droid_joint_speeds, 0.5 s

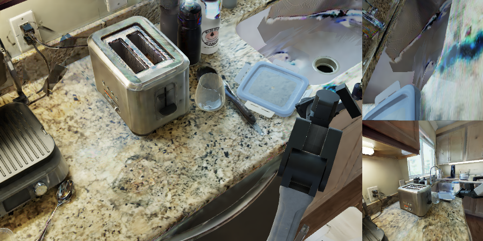R joints -60 121 69 34 -9 47, 331 -468 16, 60 -74 -30, -65 -23 -73, 2. Camera -186 355 1025, 51 -38 -77, -60 -80 0

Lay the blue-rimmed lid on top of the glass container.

[0.01, 0.00, 0.00, 0.00, -0.01, 0.00, 1.00]
